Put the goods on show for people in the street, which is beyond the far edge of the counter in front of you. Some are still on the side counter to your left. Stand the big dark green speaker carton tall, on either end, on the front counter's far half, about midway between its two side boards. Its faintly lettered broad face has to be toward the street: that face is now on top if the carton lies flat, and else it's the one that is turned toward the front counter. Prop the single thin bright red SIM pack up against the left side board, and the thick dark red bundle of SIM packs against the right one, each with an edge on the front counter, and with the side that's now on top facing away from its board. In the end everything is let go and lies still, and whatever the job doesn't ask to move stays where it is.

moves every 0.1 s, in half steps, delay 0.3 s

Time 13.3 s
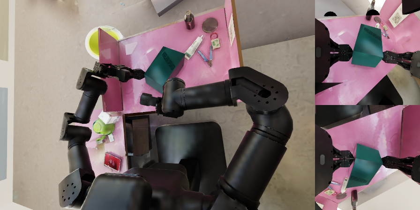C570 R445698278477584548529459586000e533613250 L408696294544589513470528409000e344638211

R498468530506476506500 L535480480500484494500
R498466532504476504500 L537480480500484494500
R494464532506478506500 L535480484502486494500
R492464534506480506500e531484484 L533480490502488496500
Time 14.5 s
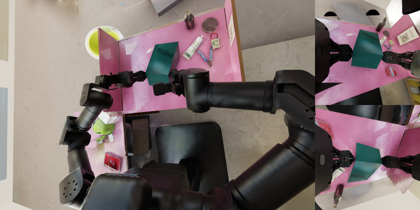C570 R453691291460584536495459591000e551602243 L413690292536588531508531405000e341640205

R479474513504490506500 L524482501502500496500
R478476507504492506500 L524486499
R477474511502494506500 L522482505
R475470517502496506500 L521478511
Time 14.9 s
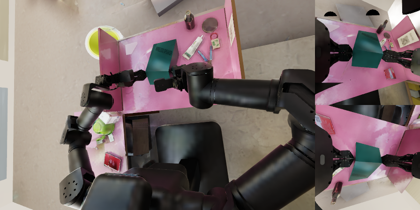C570 R453689295458584534491458590000e552600242 L414688293535587533513531406000e342641206

R475466523504496506500 L521474515
R473464523502496504500 L519476515502504498500
R473468515502496504500 L518482509504506498500
R474474505504496506500 L518488501502506498500
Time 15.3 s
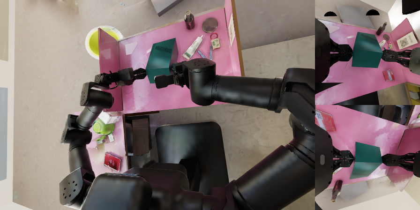C570 R454688298458584534491459591000e552600242 L414686295535587534513531406000e343640207

R474480497504494506500 L518492495
R474480495502494506500 L518494495
R474482493502494506500 L518494495
R474482493502494506500 L518494495
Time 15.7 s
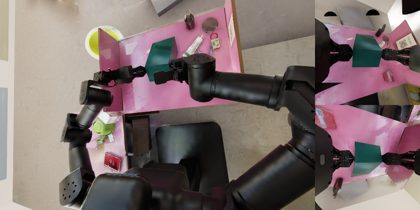C570 R454685302458584535491458590000e551599243 L414684297535587535513533406000e344639209

R474482493502496504500 L518494495
R474484493502496504500 L518494495
R474482493502494506500 L518494495
R474482495502494506500 L516494495
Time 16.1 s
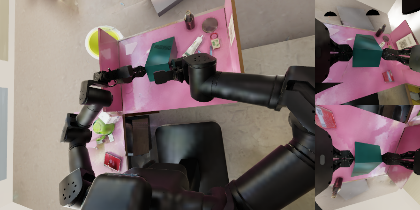C570 R454685302458584534491458591000e551599243 L414684297535587535513532406000e344639209

R474482493502494506500 L516494495
R474484493502496504500 L516494495
R474484493502496504500 L516494495
R474484493502494504500 L516494495
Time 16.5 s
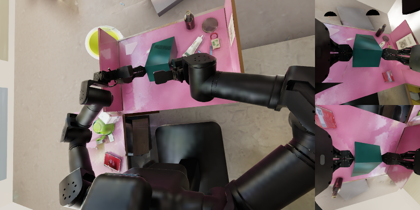C570 R454685302458584534491459591000e551599243 L414684297535587535513532406000e344639209

R474482493502494506500 L516494495
R474482493502494506500 L516494495
R472476502502496506500 L516488505
R471470512502496504500 L515482515
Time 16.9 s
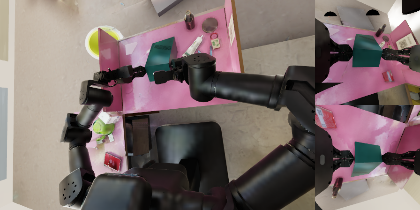C570 R454685302458584534491459591000e551599243 L414684297535587535513532406000e344639209

R471466520502494504500 L515478523504504498500
R471464522502494506500 L515476523504504498500
R471468518504496506500 L515478519
R471470518504496506500 L515480519
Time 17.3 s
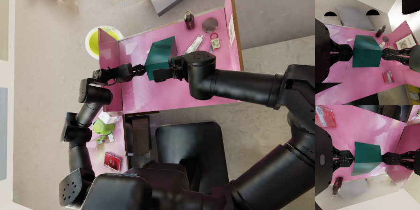C570 R453684304458584534491459591000e550598243 L414683299535587535513532406000e345639210

R471472518502494504500 L515482523504504498500
R471470522502494504500 L515480525504504498500
R471470522502496504500 L515480525504504498500
R471474516502496506500 L515482521502506498500
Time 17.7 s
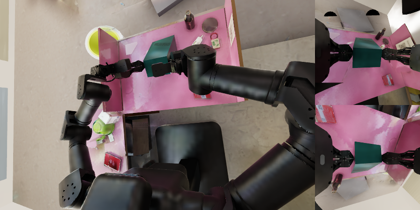C570 R453682309458584534491459591000e549597244 L413681304535587536513533407000e346637213

R471476516502496506500 L515486521502506498500
R473478521502494504500 L515488523
R473480523502494504500 L515488525502504498500
R473482521 L515490525
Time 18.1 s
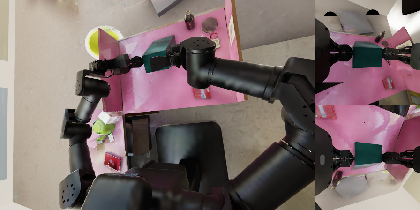C570 R452679314458584534491459591000e546596245 L413678309534586537513535407000e348636215

R473484515 L517490519502504498500
R473488515 L517492519
R475490517 L517494521502504498500
R475492519e481514511 L517496525502504498500
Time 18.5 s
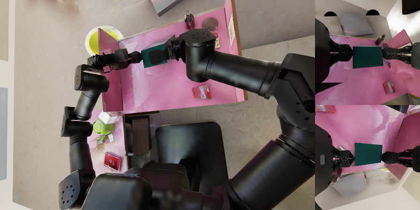C570 R451677320457584534491458590000e544596247 L412677315534586539513536408000e351634219

R475494519498496502500e479516511 L517496525502506498500
R475496513 L517496519502506498500
R475498513 L517498517
R475500513 L519500519
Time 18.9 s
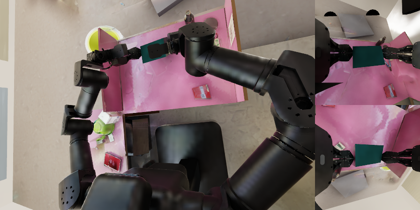C570 R450676325457583534491458590000e541597248 L411676320534585540513538408000e353633221

R477502513 L519502519502504496500
R477502509 L519502517
R478502505 L519500513
R478502499 L522498507
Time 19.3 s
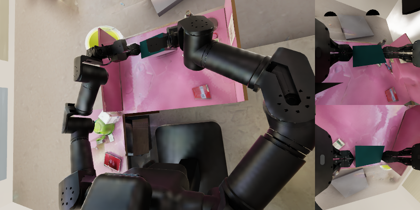C570 R449676331457583534491458590000e538599250 L410677325534585541513539409000e355632223

R478504499 L522498507
R480504499 L522500507502506498500
R480506499 L520500507502506498500
R480506499 L522500507
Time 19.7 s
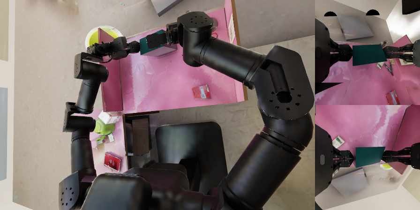C570 R449676334457583535491458590000e535599251 L410677329534584541513539409000e358631225

R480506497 L522500507
R480506495 L522500505
R480504495496496502500 L522500503
R480504493496496502500 L522500503
